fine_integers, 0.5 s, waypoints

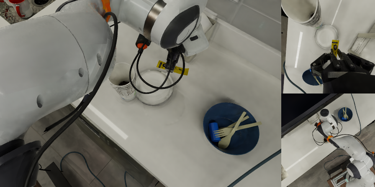R 694 -40 123, 0 0 -100, 88 47 0, 24. Camera 340 -264 731, 31 33 -89, 72 -69 0
69394,-3950,12285,16218,26889,-30,2445

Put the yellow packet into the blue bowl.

69809,-24263,11219,7191,30582,-63,21
